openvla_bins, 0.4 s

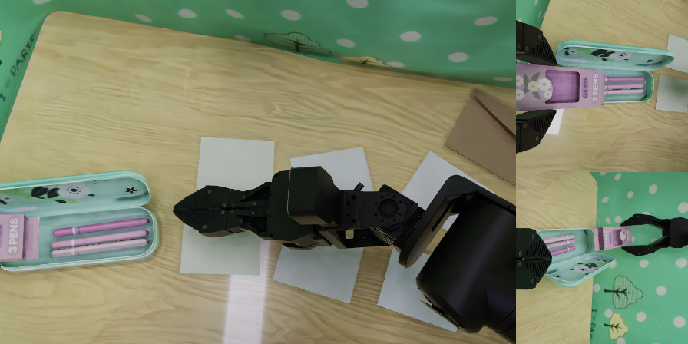R -87 49 684, -92 4 40, 9 -95 30, 0. L -377 80 660, 44 24 86, 9 95 -31, 56. Camera 766, 0 -30 -96

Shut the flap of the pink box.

128 128 128 128 128 128 0 167 118 114 132 158 118 35
